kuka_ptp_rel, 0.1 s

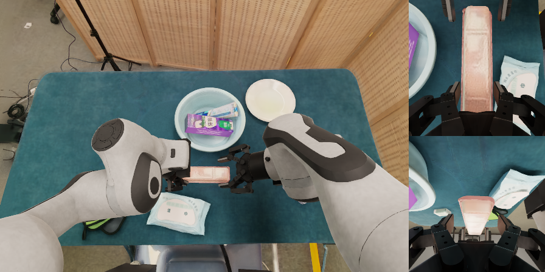R joints -20 -2 24 -151 68 123 -8, 387 -73 164, -4 77 -64, -100 -5 -1, 65. L joints -26 -9 2 -155 -37 150 50, 381 44 161, 2 -34 -94, -100 -5 0, 48. Camera 226 -29 856, 37 2 -93, 5 -100 0

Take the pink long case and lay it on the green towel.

R: PTP_REL {A1 0.03, A2 -0.16, A3 -0.05, A4 -0.13, A5 0.26, A6 0.00, A7 -0.31}
R: GRIP(84.9)
L: PTP_REL {A1 0.02, A2 -0.07, A3 0.01, A4 -0.03, A5 0.04, A6 -0.01, A7 -0.01}
L: GRIP(7.9)
